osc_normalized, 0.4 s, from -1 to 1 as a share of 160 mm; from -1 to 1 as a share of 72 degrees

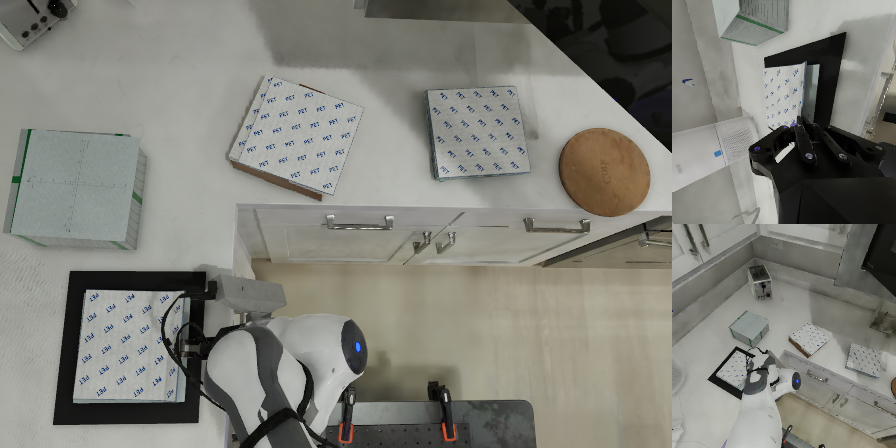R 312 386 62, 2 78 -63, -2 -63 -78, 2. Camera 299 193 990, 23 -7 -97, -2 -100 6

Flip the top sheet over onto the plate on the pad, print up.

[-0.001, -0.005, -0.002, 0.002, -0.002, 0.000, 0.54]
